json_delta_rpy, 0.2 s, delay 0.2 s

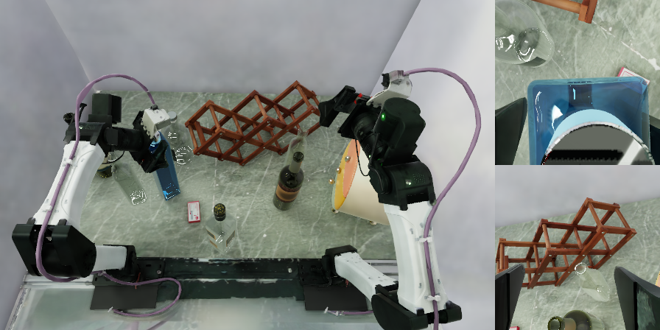R 282 -250 429, 98 11 -19, 4 -94 -33, 87. L 294 217 218, 42 -60 -68, -82 -57 0, 86. Camera -191 -10 947, 52 -4 -85, 0 -100 4

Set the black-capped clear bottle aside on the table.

{"left": {"position": {"x": -15.6, "y": 12.8, "z": 26.0}, "rotation": {"roll": -0.1, "pitch": 0.0, "yaw": 1.3}, "grip": 1.00}}
